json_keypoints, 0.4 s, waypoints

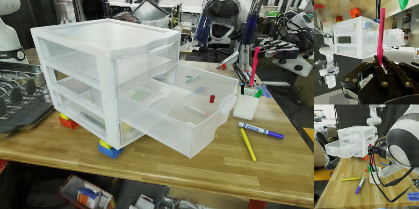R 556 -30 241, 15 97 -19, -99 15 1, 12. Camera 182 519 415, 75 -39 -54, -45 -89 3
{"arm": {"points": [538.6, -146.7, 263.2, 572.0, -32.5, 240.8, 540.1, -27.7, 241.1]}}

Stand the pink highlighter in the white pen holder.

{"arm": {"points": [538.2, -161.3, 196.8, 566.3, -46.5, 173.9, 546.4, -43.4, 174.0]}}
